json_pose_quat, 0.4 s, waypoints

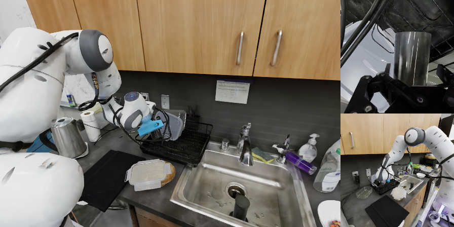R 687 112 246, 49 2 -87, -54 79 -29, 88. Camera -61 -336 808, 81 36 -46, 38 -93 -6
{"arm": {"position": [0.687, 0.112, 0.246], "rotation": [0.242, -0.316, 0.914, -0.075], "gripper": 0.088}}

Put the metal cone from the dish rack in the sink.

{"arm": {"position": [0.693, 0.109, 0.239], "rotation": [0.238, -0.315, 0.916, -0.075]}}
